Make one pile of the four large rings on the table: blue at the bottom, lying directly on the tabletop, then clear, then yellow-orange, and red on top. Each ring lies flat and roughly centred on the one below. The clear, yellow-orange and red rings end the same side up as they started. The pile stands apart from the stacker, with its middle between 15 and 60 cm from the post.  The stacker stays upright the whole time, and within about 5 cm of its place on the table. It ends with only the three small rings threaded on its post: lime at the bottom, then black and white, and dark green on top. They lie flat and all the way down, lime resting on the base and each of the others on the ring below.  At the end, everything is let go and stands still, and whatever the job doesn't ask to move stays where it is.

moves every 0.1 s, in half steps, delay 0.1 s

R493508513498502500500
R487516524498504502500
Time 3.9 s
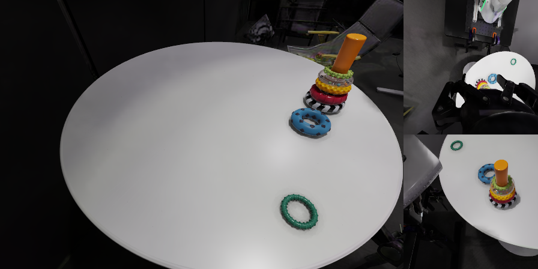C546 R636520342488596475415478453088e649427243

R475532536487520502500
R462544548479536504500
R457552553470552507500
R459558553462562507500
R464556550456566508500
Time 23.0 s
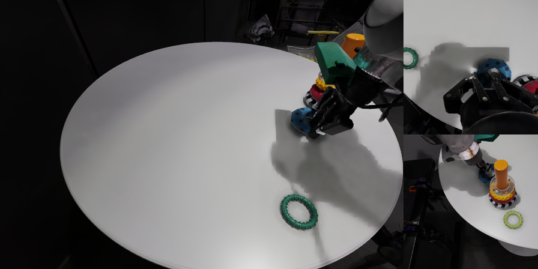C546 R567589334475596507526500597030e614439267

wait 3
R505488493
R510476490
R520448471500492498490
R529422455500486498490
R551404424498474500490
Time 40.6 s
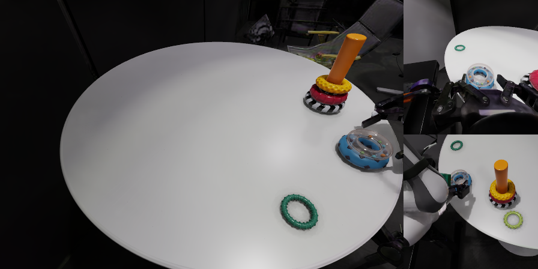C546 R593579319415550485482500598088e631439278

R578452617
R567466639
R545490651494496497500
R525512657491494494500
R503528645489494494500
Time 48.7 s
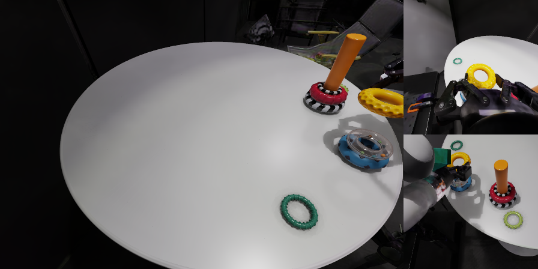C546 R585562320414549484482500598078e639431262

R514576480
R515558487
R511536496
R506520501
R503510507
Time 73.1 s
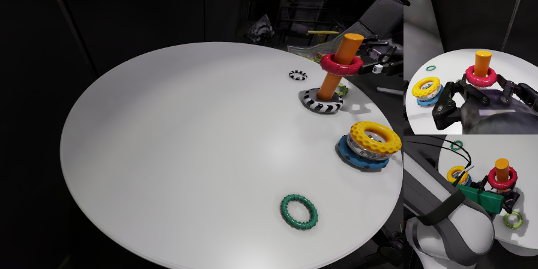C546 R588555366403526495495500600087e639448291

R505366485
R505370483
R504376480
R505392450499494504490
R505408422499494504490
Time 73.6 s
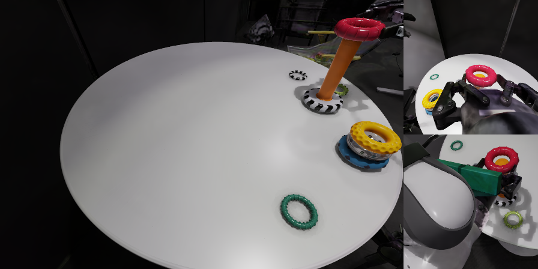C546 R588535365403525495495500600087e641439279

R504442385499492504490
R500470362500490502490
R499514353500488502490
R497550355504486503490
R500584362505484505490
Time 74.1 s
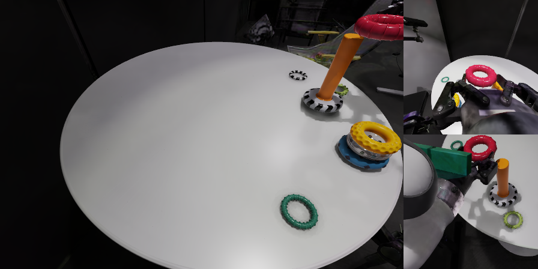C546 R587535345404526490490503599087e643433269

R503604368505484505490
R507610385505486505490
R509608400507488505490
R510594427507490507490
R512580449507492507490
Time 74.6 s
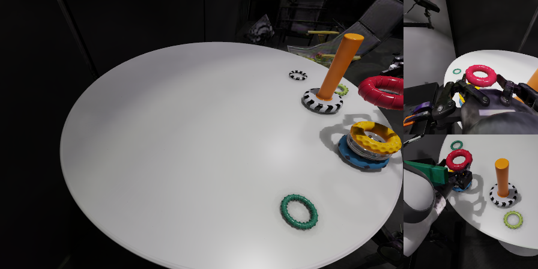C546 R588557322405527484484504599087e641435272

R512554470507494507490
R514534482506498509490
R511510496506498509490
R507494503506500509490
R506484511506500509490
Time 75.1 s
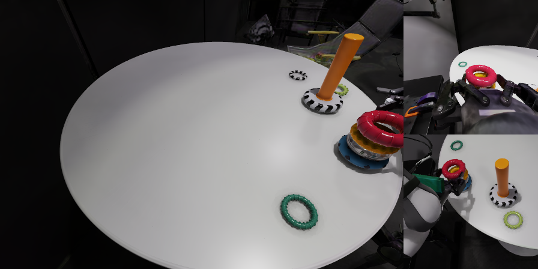C546 R589567315406528481482504598087e640439280

R506480513506502509490
R506480513506502509490
R506480513506502509490
R504480513506502509490
R502480511504500509490
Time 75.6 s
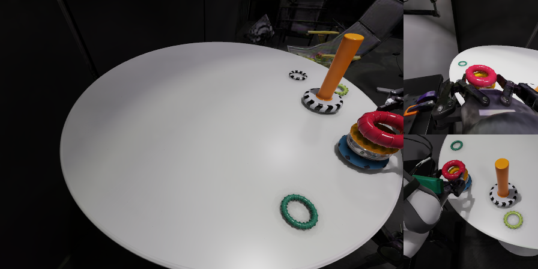C546 R590567316405527482482502598087e640439280

R499484508502500509490
R497490504
R498496500
hold
hold
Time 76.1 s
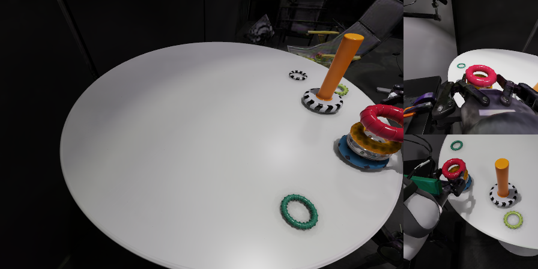C546 R590564317404524483483500598087e641439280

hold
R500504500
R500504500
hold
hold
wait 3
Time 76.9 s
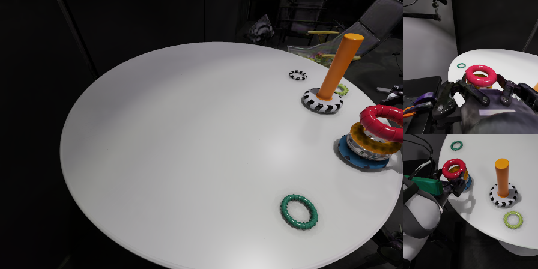C546 R590565317404524483482500598087e640440281

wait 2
R498508502
R495516505
R498522502
R501524496
R499518496
R498512498
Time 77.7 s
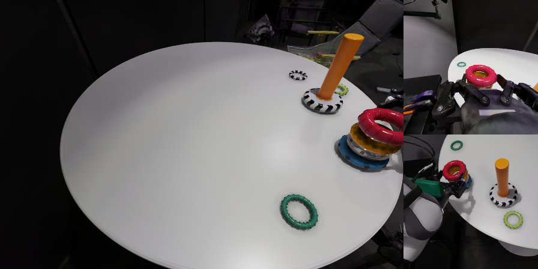C546 R591568317405524482482500598087e640441283

R498504502
R497500504
R497498506500502500514
R497498504
R497500504
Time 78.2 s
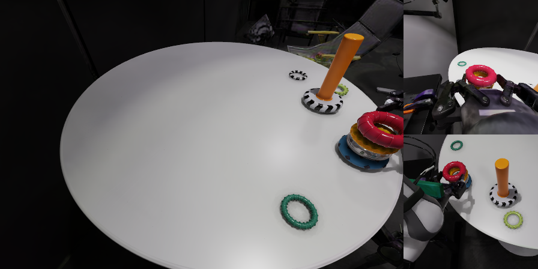C546 R591568317405524482482500598088e640442284

hold
hold
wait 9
R512498500
R524494501
R551490512
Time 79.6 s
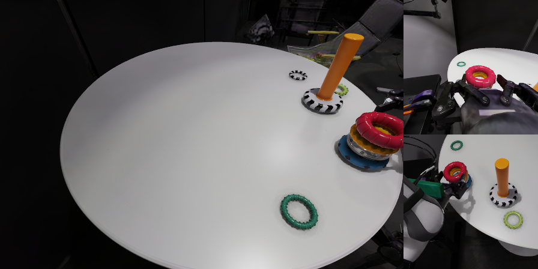C546 R591568318404524483483500599088e641442284

R573486522
R590490562501496494500
R595494599500496492500
R586508634499496485500
R577524653497494481500
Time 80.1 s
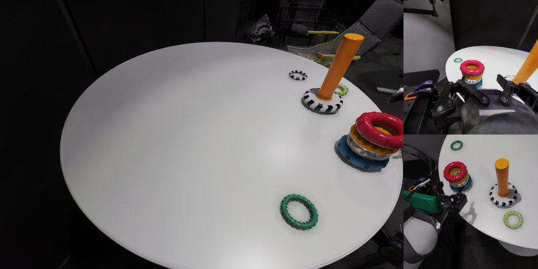C546 R605567330405528487486498599088e644444287

R559540660499492475500
R548552664497490471500
R538566664498490469500
R530578666498490469500
R522582655497490473500
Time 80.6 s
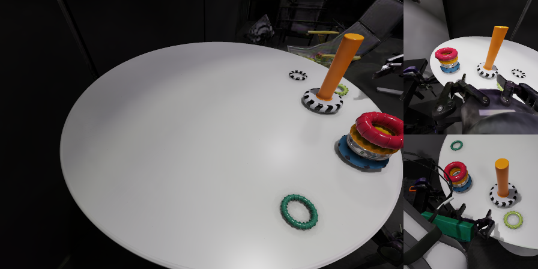C546 R614572361410541489486497599088e644454297

R516584641496490479500
R513576616497492483500
R514566598496494487500
R513548570498494491500
R513532551497496495500
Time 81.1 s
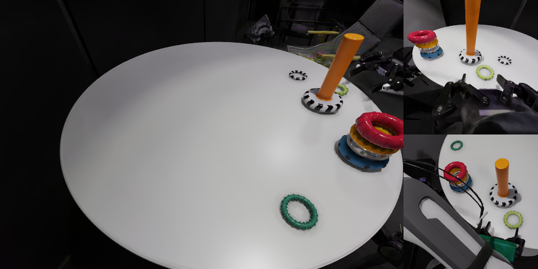C546 R616584380414549486484499599088e643468308

R508516532
R505504519
R500496510
R497492506
R497492504
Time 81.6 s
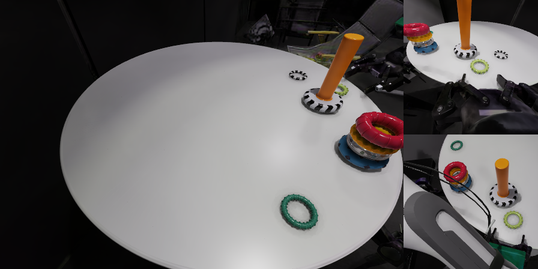C546 R617586385414549486484499599088e644473310

hold
R501500496
R501504494
R501504494
hold
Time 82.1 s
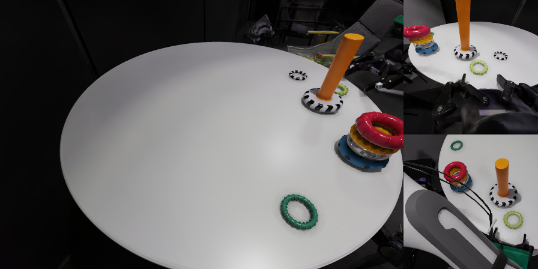C546 R617586385415550484482501598088e644473311

hold
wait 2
R490502500
R478506500
R458510496
R442514493
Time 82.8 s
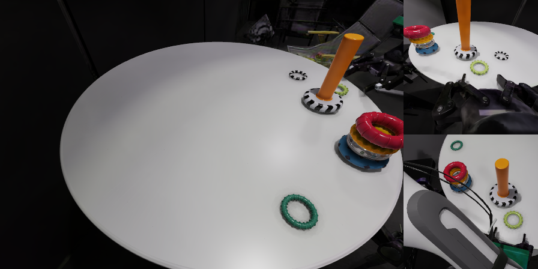C546 R616586384414549483481501598088e644474311

R434518492
R432520491
R446520494503506496500
R462516495503508496500
R480512498503510496500
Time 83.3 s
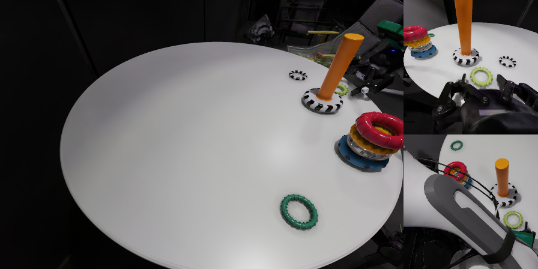C546 R605589382415549480478501598088e640474311

R491506502503510496500
R495504503503510496500
R495500505503508496500
R495500505502508498460
R495500505502508498460
